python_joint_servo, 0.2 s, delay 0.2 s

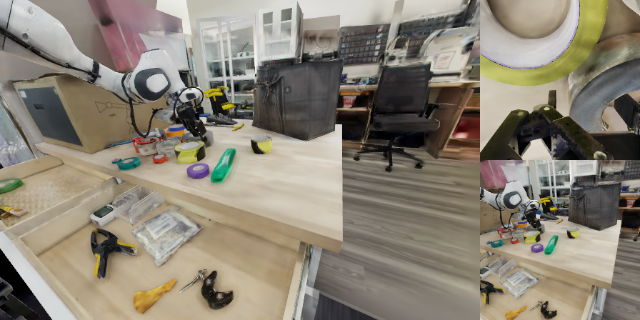R joints 1 53 -12 -68 6 139 12, 831 -120 42, 29 -13 -95, 37 93 -2, 64. Camera 269 -600 281, 79 42 -44, 43 -90 -7
arm.servo_j([0.017, 0.933, -0.211, -1.182, 0.103, 2.432, 0.205])
arm.gripper.move(0.064)

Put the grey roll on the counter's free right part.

arm.servo_j([-0.007, 1.011, -0.199, -1.077, 0.115, 2.429, 0.208])
